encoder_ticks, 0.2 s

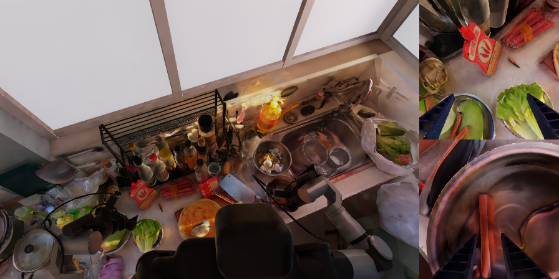R joints -7 -59 14 -111 -64 78 -142, 279 -309 23, 6 26 -97, 98 -21 0, 35. L joints 46 55 50 -132 88 67 114, 237 417 202, 51 -20 -84, -40 -92 -2, 103. Camera 40 55 1202, 46 -1 -89, -5 -100 -2
1970,1373,2208,787,1324,2935,428,35,2569,2671,2619,544,3050,2815,3346,103

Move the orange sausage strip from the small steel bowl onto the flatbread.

1970,1372,2209,787,1322,2933,427,21,2569,2671,2619,544,3050,2815,3346,103
